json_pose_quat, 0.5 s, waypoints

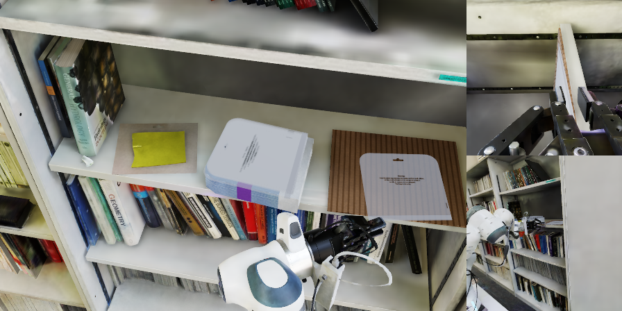R 652 -229 450, 45 -89 0, -1 0 -100, 18. Camera -5 -4 1354, 68 7 -73, 9 -100 -1
{"arm": {"position": [0.652, -0.229, 0.450], "rotation": [0.160, -0.168, 0.688, -0.687], "gripper": 0.018}}

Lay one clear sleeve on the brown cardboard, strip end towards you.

{"arm": {"position": [0.664, -0.228, 0.450], "rotation": [0.169, -0.172, 0.688, -0.685], "gripper": 0.000}}
